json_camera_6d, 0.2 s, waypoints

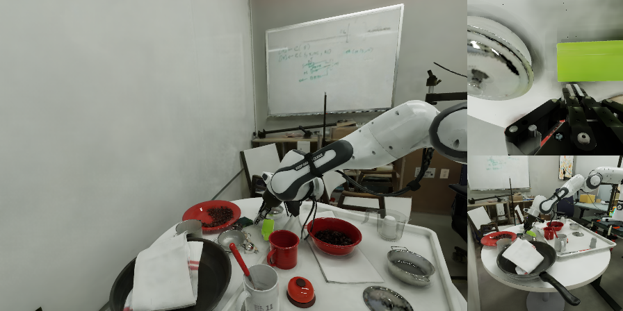R 94 268 870, -41 81 41, -32 29 -90, 0. Camera 497, -7 -97 -24
{"arm": {"position": [0.094, 0.268, 0.870], "rotation": [0.851, 0.506, -0.141, -0.322, 0.290, -0.901], "gripper": 0.000}}

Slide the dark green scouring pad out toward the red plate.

{"arm": {"position": [0.095, 0.268, 0.869], "rotation": [0.852, 0.504, -0.140, -0.319, 0.288, -0.903], "gripper": 0.000}}
